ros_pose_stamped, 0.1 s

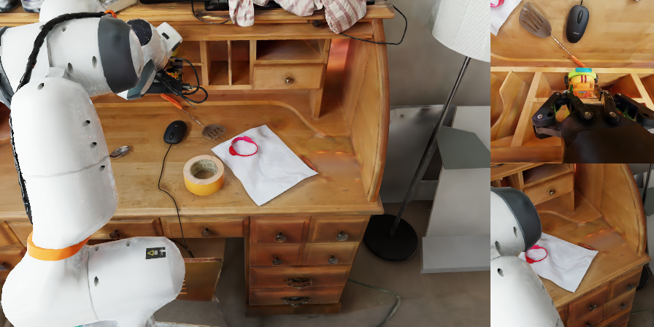R 752 93 218, 65 8 -76, -12 99 0, 51. Camera -277 -248 957, 68 6 -73, 9 -100 0
pose: {position: {x: 0.7523, y: 0.0932, z: 0.2180}, orientation: {x: -0.055, y: 0.936, z: 0.023, w: 0.347}}
gripper: {position: 0.0514}

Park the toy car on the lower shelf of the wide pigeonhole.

pose: {position: {x: 0.7530, y: 0.0963, z: 0.2172}, orientation: {x: -0.056, y: 0.937, z: 0.022, w: 0.345}}
gripper: {position: 0.0120}
